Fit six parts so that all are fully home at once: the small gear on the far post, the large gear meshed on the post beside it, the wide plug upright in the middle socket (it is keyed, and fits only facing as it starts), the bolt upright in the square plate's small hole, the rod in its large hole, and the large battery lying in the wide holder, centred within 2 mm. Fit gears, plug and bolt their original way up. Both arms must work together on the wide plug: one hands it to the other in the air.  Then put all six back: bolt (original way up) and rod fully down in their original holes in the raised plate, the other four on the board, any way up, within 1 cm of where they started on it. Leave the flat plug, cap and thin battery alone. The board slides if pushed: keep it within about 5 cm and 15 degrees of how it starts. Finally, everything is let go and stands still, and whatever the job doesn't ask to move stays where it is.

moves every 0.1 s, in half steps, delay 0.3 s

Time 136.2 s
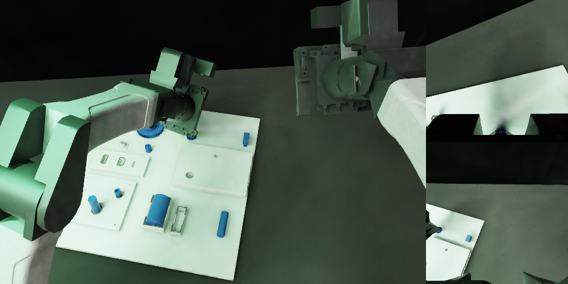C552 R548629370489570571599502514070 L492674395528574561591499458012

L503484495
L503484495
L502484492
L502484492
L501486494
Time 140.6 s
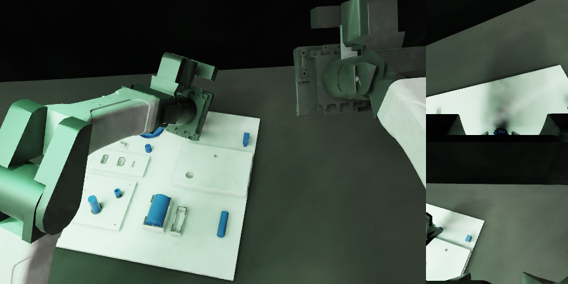C552 R548629370489570571599502514070 L493675394529573562591499458031

L500478498
L500454500
L501430502
L502402509505500497500
L502384511509500496500
L477386511509494496500
L454388512509490496500
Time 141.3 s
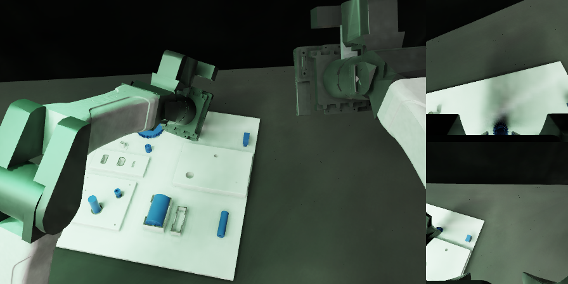C552 R548629370489570571599502514070 L493674393528575560591499458031

L426406518512484494515
L406422525512480494515
L406438525512480494507
L414466517509482496500
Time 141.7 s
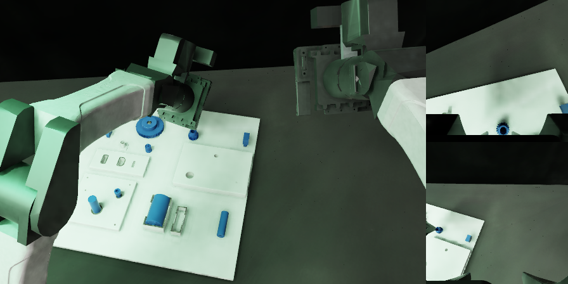C552 R548629370489570571599502514070 L490666394527575560591499459035

L430486510509484496500
L444490512511488496500
L466474515513492495500
L479466522518494494500
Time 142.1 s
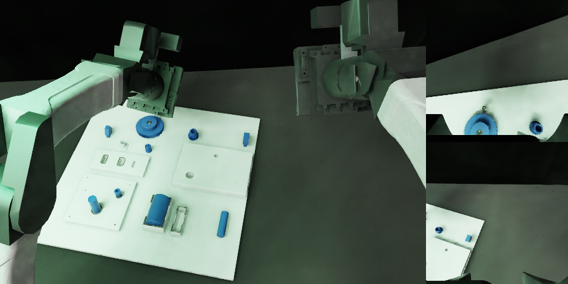C552 R548629370489570571599502514070 L476664398521575563595499470046

L489468522520496494500
L492478519518496494500
L490478516515496495500
L489474520515496495500
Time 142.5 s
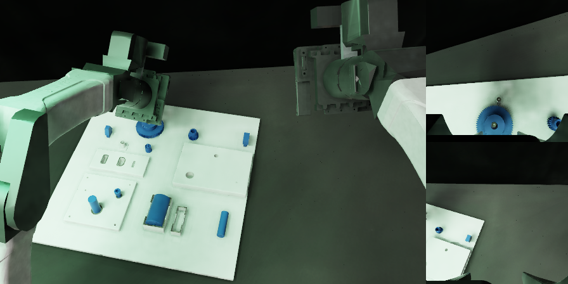C552 R548629370489570571599502514070 L470668398518576563597499474046

L489470522515496495500
L490476518513496495500
L490482516511498496500
L493488513511498496500
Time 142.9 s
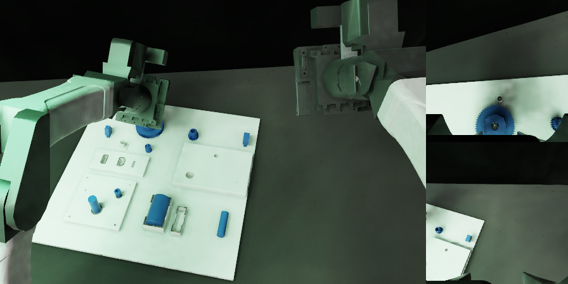C552 R548629370489570571599502514070 L470671398518575564597499474046

L493488513511498496500
L493486511509498496500
L495482513509498496500
L494478515509498496500
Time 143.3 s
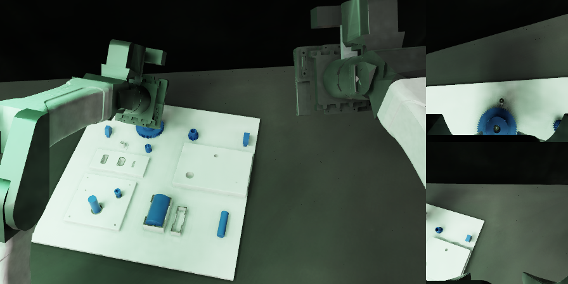C552 R548629370489570571599502514070 L469672398518573566597499475046

L495478513509498496500
L493478513509498498500
L493480511507498497500
L496484507507498497500
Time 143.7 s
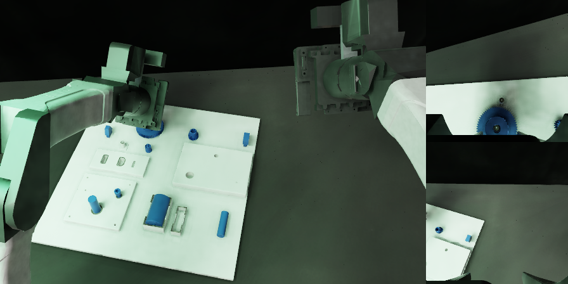C552 R548629370489570571599502514070 L469672399518573566597499475046

L500486502
L502486500
L502484500
L501480502
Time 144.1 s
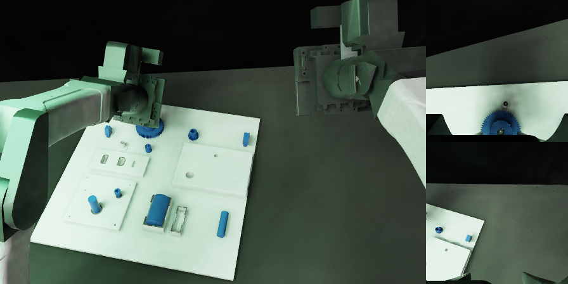C552 R548629370489570571599502514070 L468672400518571568597499476046

L501484502
L502490500
hold
L502504499
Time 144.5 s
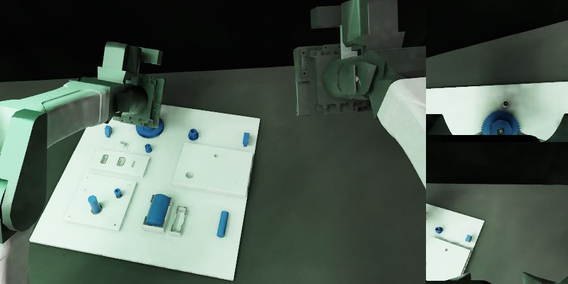C552 R548629370489570571599502514070 L468670400518571569597499476046

L502504499
L502504499
L502504499
L502504500
L502504500
L502504499
L502504499
L500504500
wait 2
L502508500
L502512500
L503518503
L503522505498502501500
L503528505
L503530507
L503534507
L503540507
L501536506
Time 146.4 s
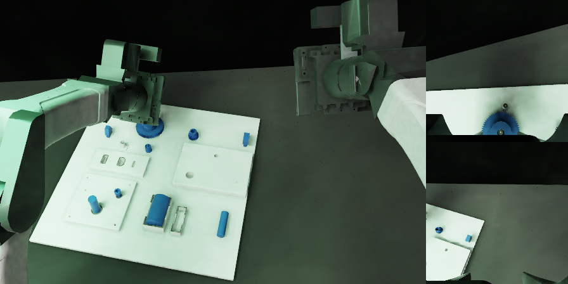C552 R548629370489570571599502514070 L468669400518570570597499476046

L501532504
L501528504
L501528504
L501528502
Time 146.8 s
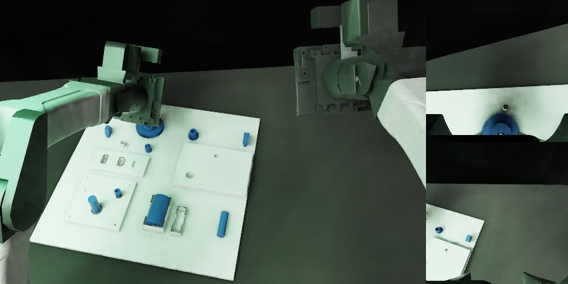C552 R548629370489570571599502514070 L468670401518570570597499476046

L500524502
L500514500
hold
L501496502
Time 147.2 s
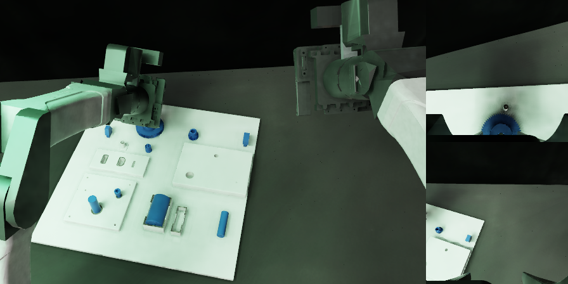C552 R548629370489570571599502514070 L468673401518570569597499476046

L501498502
hold
hold
L500498500501500502460
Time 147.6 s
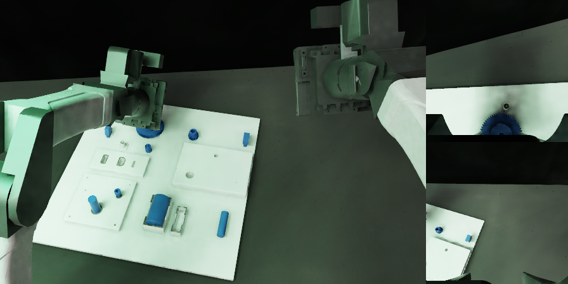C552 R548629370489570571599502514070 L468674401518571569597499476046

L500500500500500502460
L500498500500500500468
L500500498500500500471
L500500498500500502471
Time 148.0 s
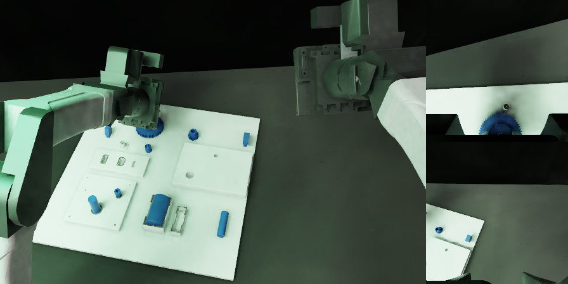C552 R548629370489570571599502514070 L468674401518570569597499476031

L500500498500500502471
L500492498
L500486500
L498468500
L498450500
L498432500
L499420498
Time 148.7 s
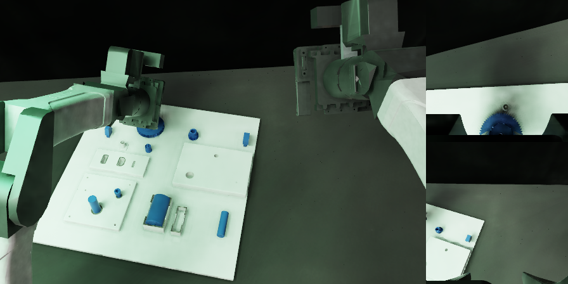C552 R548629370489570571599502514070 L469674401518570569597499476029

L501408496502502499490
L503398497
L526396496505506497490
L549400493505510497490
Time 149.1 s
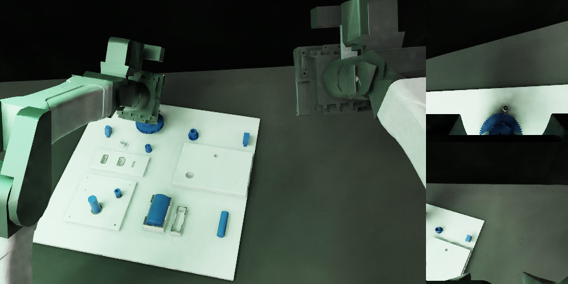C552 R548629370489570571599502514070 L468670402517572567597499476029

L575422487505514497490
L588444481502518499490
L589466480498518500490
L584480484498516500490
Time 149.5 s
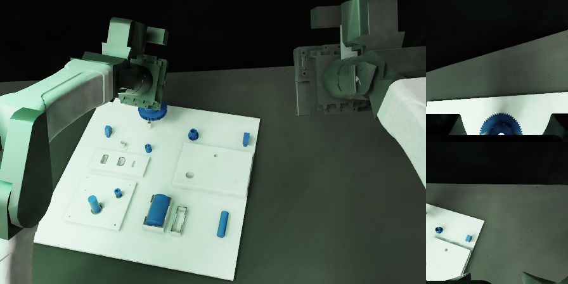C552 R548629370489570571599502514070 L473661403519571568596499473029

L580498490496516501490
L579516487493516503490
L552520487491510504490
L550526487491510502490
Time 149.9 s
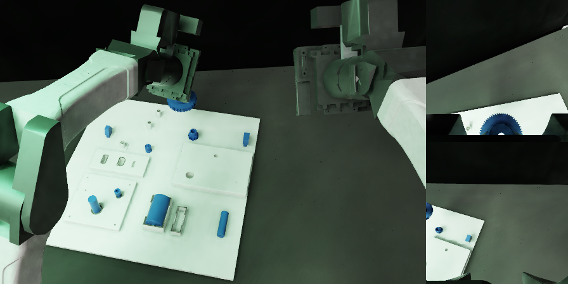C552 R548629370489570571599502514070 L489653402528568568593499463029

L554526490493512503490
L548522495496510501490
L539536493496508501490
L525544491496506501490
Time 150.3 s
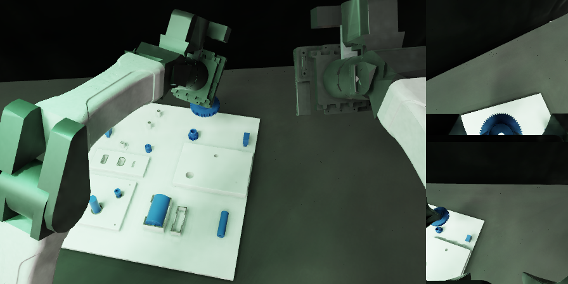C552 R548629370489570571599502514070 L500657401532569564590499456029

L513542499
L503544503
L500548500
L499548498
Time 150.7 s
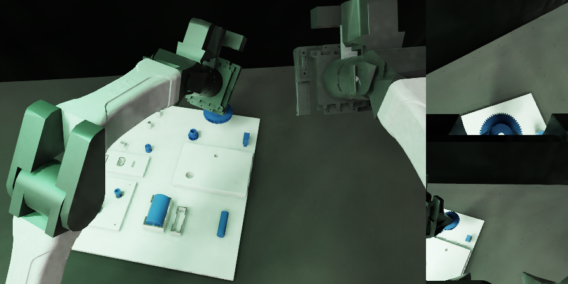C552 R548629370489570571599502514070 L507661400534570562588499452029

L499542498
L498538500
L500528500
L500528500
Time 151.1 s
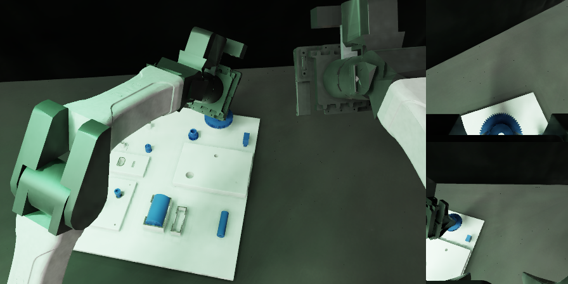C552 R548629370489570571599502514070 L507666400534570562588499452029

L499532498
L497536495
L497534495
L497528495
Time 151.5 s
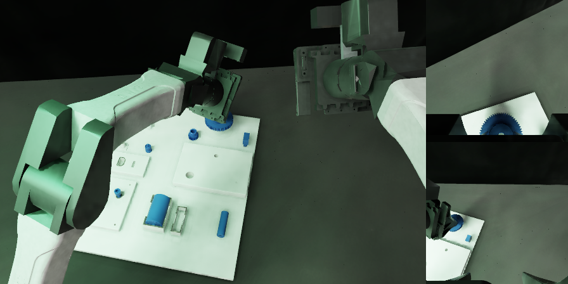C552 R548629370489570571599502514070 L507668401535570563588499452029

L497522495
L497518495
L497518495
L497518495
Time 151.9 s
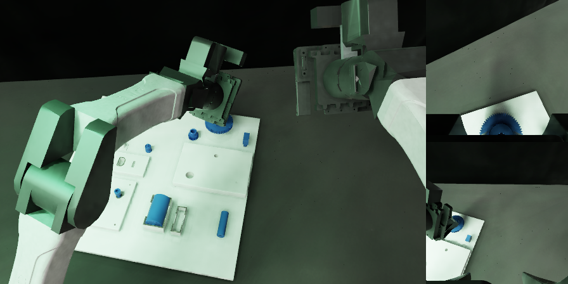C552 R548629370489570571599502514070 L507670401535570562588499452029

L497516495
L497512495
L499508498
hold
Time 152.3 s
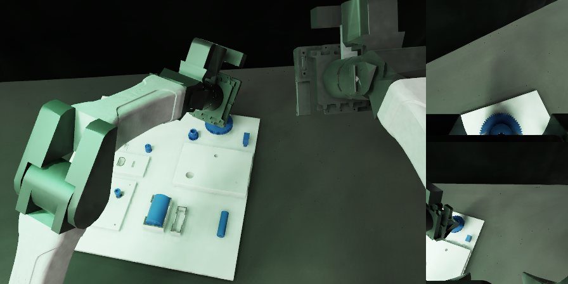C552 R548629370489570571599502514070 L507671401535570562588499452029

hold
hold
hold
L500504500
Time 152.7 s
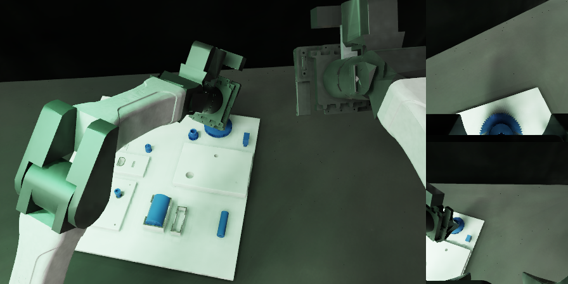C552 R548629370489570571599502514070 L507673400534571562588499452029

L500510500
L500512500
L500516498
L500512498
L498506500
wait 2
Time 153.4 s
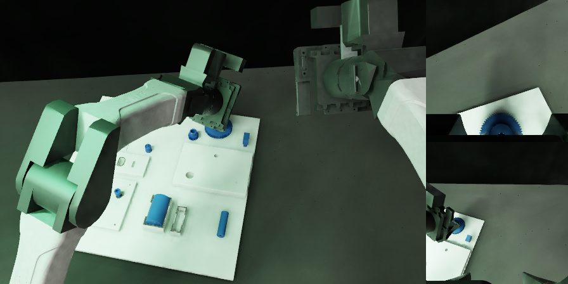C552 R548629370489570571599502514070 L507674400534571562588499452029

L500504498
L500504498
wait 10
L500502498500500500514
L500502498500502500509
L499502498500500500509
hold
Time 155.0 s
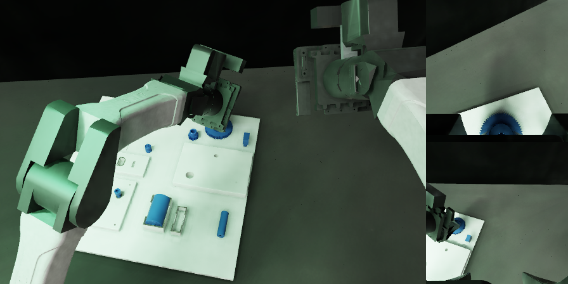C552 R548629370489570571599502514070 L507674400535570562588499452029

L501494502
L499492504
L499494504
L499494504
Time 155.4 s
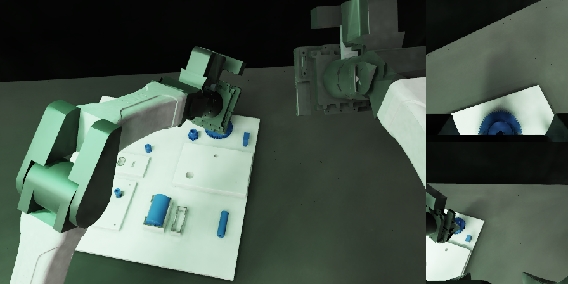C552 R548629370489570571599502514070 L507675400535571561588499452037

L501484502
L500474502
L499450504
L499426504
L497400503
L497380503
L477382484500496500500
L457388463496492501500
L437406444491488502500
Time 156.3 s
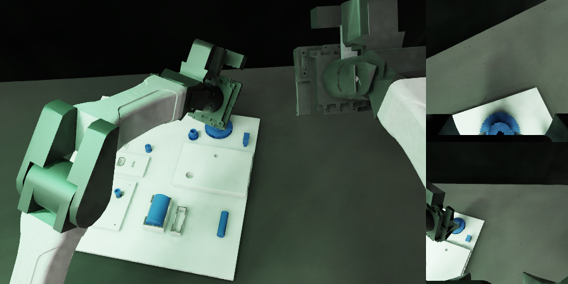C552 R548629370489570571599502514070 L507671400535571561588499452037

L422418437491486502500
L411442432489482504500
L410462430487480505500
L412470428485480505500
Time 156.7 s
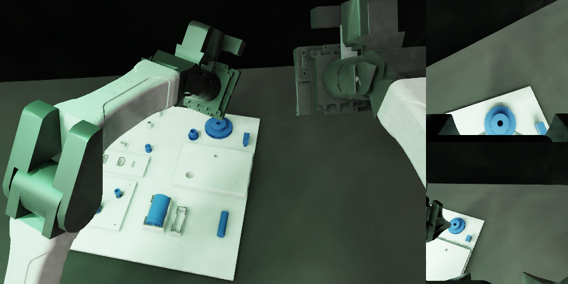C552 R548629370489570571599502514070 L504661396533573559588499452037

L416470427487482503500
L436464450491484502500
L438462451494484501500
L434462448494482501500
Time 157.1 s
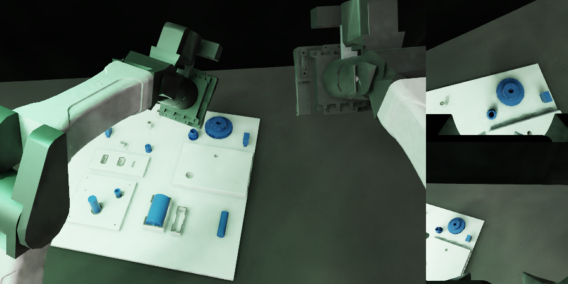C552 R548629370489570571599502514070 L493659386528579555590498457037

L421468432491480502500
L438466451493484503500
L437466453493484503500
L435470446493484503500
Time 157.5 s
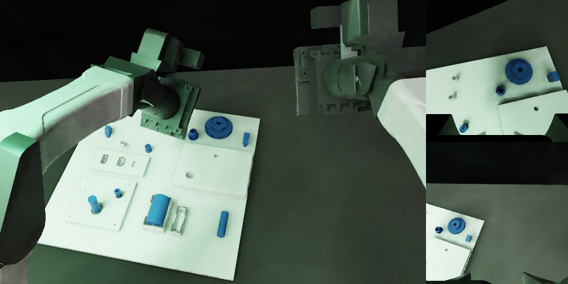C552 R548629370489570571599502514070 L484659378524582552592497462037

L420476428489482504500
L435472444491484502500
L438472447493484503500
L437474442493484503500
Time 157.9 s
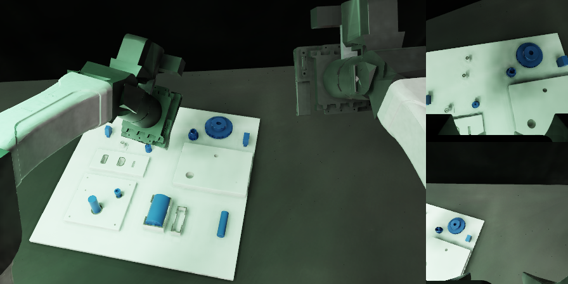C552 R548629370489570571599502514070 L476659371520585549594497466037

L425480425489484504500
L439478443491486504500
L441480445491486504500
L443486444491488504500
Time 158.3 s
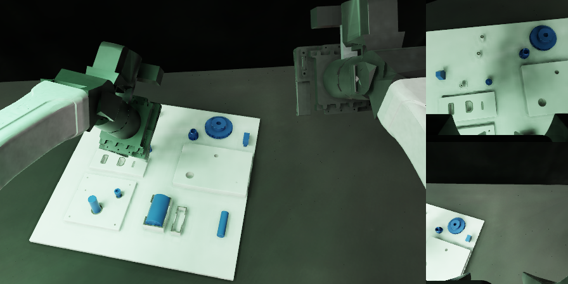C552 R548629370489570571599502514070 L467658363516587546596497472037

L437490434489486504500
L442486441491488504500
L453490454495492505500
L463494463497494503500
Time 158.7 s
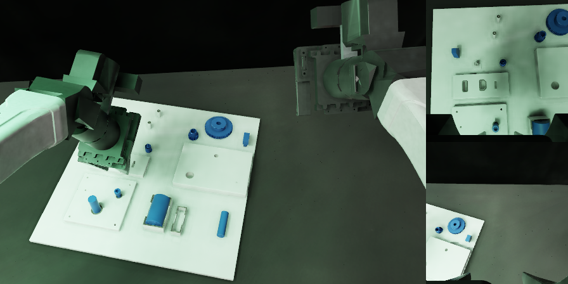C552 R548629370489570571599502514070 L459659356512590542597497478037

L466500468497496503500
L469496474497496503500
L473490482
L479486485
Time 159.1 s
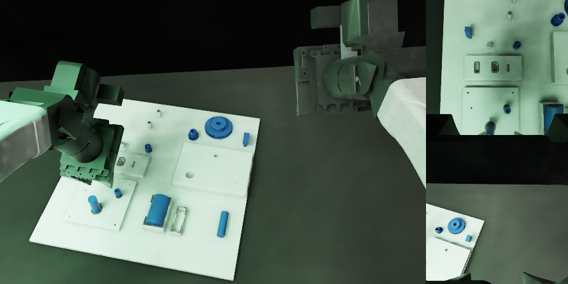C552 R548629370489570571599502514070 L453660350509592538598498482037

L483490486
L488492491
L490494498506498501500
L491490504506496499500
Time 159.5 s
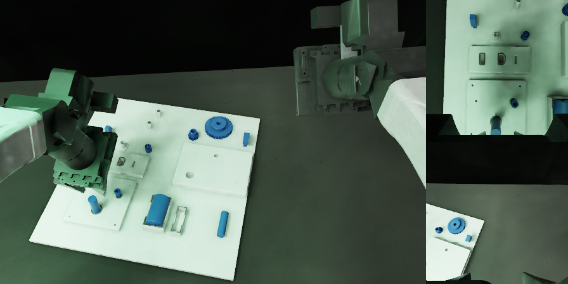C552 R548629370489570571599502514070 L450663348507593535599498483037

L492486506508496500500
L492484508508496500500
L492484506508498500500
L493484504508498500500
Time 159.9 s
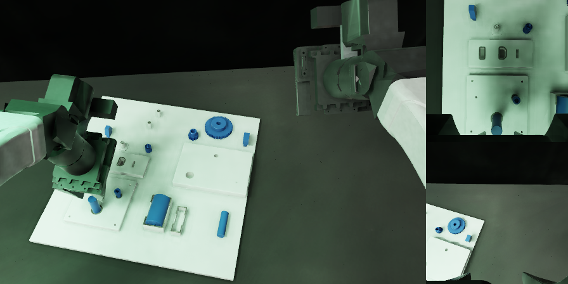C552 R548629370489570571599502514070 L449664347507594534599499483037

L493484504506498499500
L493482503506498499500
L495484503506498499500
L497488503
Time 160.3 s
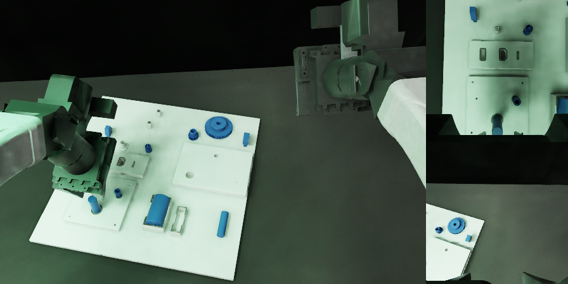C552 R548629370489570571599502514070 L449664347507594535599499484037

L500496502
hold
hold
L500504502
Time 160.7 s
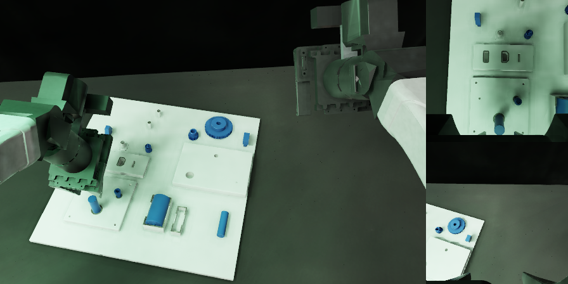C552 R548629370489570571599502514070 L448662347507592538599499484037

L500508502
L500518502
L500528502
L500538500
L500540502
L501536504
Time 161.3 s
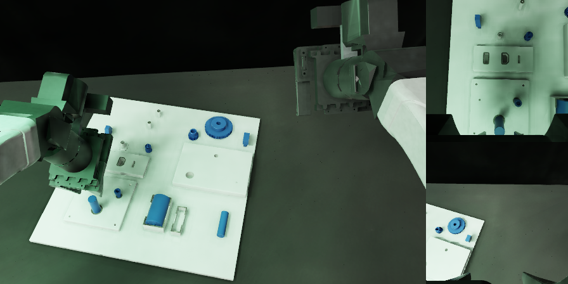C552 R548629370489570571599502514070 L448663348507592538599499484037

L501536504
L499536504
L500536502
L500534500493500503500
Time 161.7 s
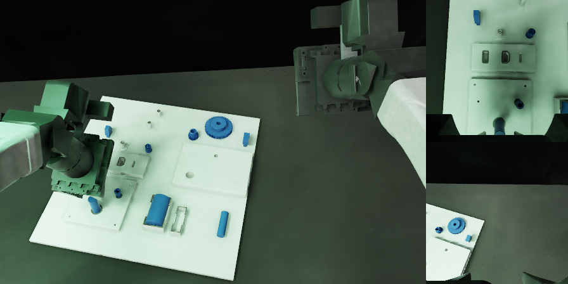C552 R548629370489570571599502514070 L448666348507592539599499484037

L500532500493500503500
L500530498
L501528496
L501524494
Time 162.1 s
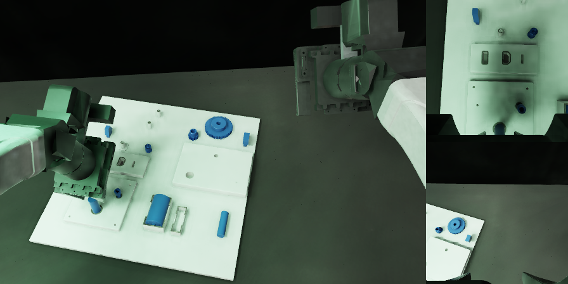C552 R548629370489570571599502514070 L448669349507592540599499485037

L499522494
L499520494
L499520494494500501500
L500520492494500501500
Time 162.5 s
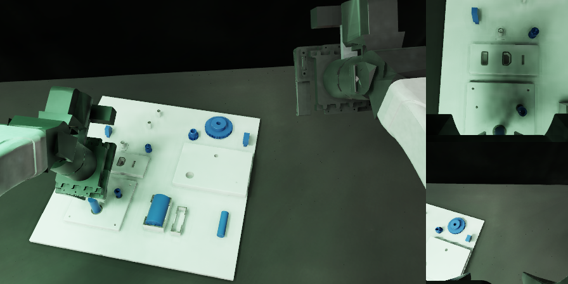C552 R548629370489570571599502514070 L448670349507591540599499485037

L500518492
L501512494
hold
hold
